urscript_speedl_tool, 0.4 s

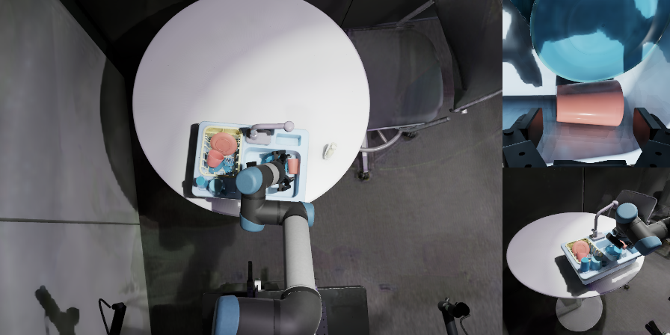R 134 1386 210, 51 82 26, -15 -22 97, 67. Camera 1475, 0 99 15, 100 0 0

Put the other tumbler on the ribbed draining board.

speedl(in_tool([0.004, 0.001, 0.012, 0.00, 0.00, 0.00]), a=5)
rq_move(52)
